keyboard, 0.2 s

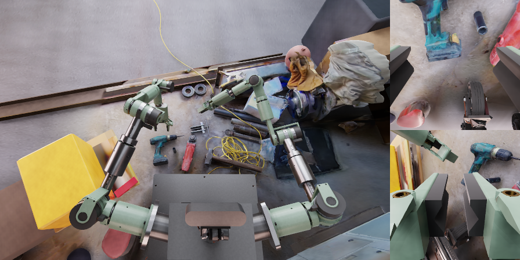R 43 1102 550, -78 59 -21, 53 80 28, 13. L -198 1252 489, 0 91 -40, 100 -1 -2, 65. Camera 1491, 1 93 36, 100 -1 0

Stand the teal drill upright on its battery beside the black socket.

L> a3 r2 w1
